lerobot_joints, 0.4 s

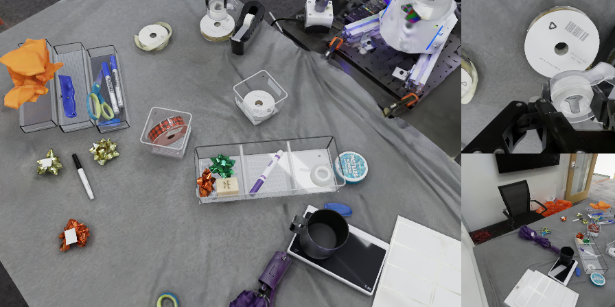R joints -30 22 -22 -130 42 141 -130, 338 -388 98, 21 18 -96, -66 75 0, 45. Camera 863 257 863, -30 -34 -89, -75 66 0
{"j1.pos": -30.4, "j2.pos": 21.8, "j3.pos": -22.4, "j4.pos": -130.1, "j5.pos": 42.4, "j6.pos": 141.4, "j7.pos": -129.6, "grip.pos": 51}

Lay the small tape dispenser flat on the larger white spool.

{"j1.pos": -32.7, "j2.pos": 24.9, "j3.pos": -22.6, "j4.pos": -126.3, "j5.pos": 43.7, "j6.pos": 138.5, "j7.pos": -130.3, "grip.pos": 6}
